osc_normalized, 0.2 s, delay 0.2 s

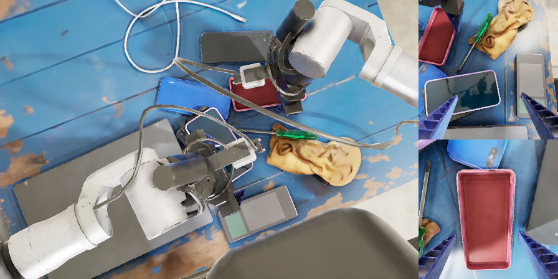R 388 -220 23, 5 21 -98, 98 -20 1, 101. L 250 -55 99, 2 -55 -84, -100 -5 1, 102. Camera 180 19 997, 15 -6 -99, -38 -93 0

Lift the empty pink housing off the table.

[-0.001, 0.003, -0.008, 0.000, 0.000, 0.000, -0.89, 0.116, 0.012, 0.029, -0.001, 0.002, 0.018, -0.97]
